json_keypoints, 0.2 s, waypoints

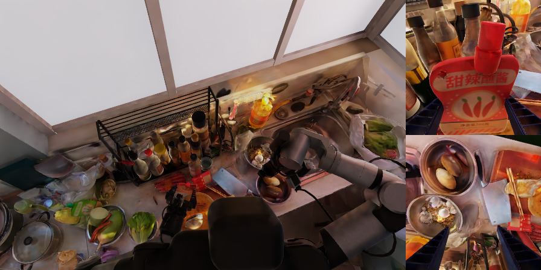R 321 -222 289, 0 1 -100, -51 86 1, 69. L 316 137 152, 92 -32 -22, -35 -93 -9, 79. Camera 40 55 1202, 46 -1 -89, -5 -100 -2
{"right": {"points": [321.5, -223.5, 409.4, 344.1, -260.1, 288.9, 298.8, -183.8, 289.9]}, "left": {"points": [206.1, 175.5, 178.2, 299.1, 90.3, 147.2, 333.8, 183.0, 155.9]}}

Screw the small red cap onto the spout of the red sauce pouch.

{"right": {"points": [321.9, -229.4, 408.5, 344.6, -267.6, 288.3, 299.2, -189.7, 288.8]}, "left": {"points": [206.1, 175.7, 178.2, 306.0, 108.8, 149.0, 326.9, 164.3, 154.2]}}
